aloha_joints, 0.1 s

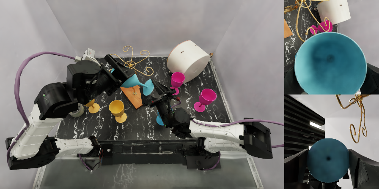R joints 70 69 33 57 46 111, 214 -6 356, 90 36 25, -3 62 -78, 75. L joints -55 67 103 -61 -25 -69, 202 87 435, 82 -42 -39, 5 -63 78, 82. Camera -125 10 852, 51 2 -86, 0 -100 -3
[-0.963, 1.177, 1.802, -1.067, -0.440, -1.198, 0.93, 1.218, 1.203, 0.573, 0.998, 0.805, 1.938, 0.85]

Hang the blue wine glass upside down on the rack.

[-0.937, 1.083, 1.662, -0.891, -0.382, -1.273, 0.81, 1.199, 1.087, 0.621, 0.728, 0.724, 1.869, 0.64]
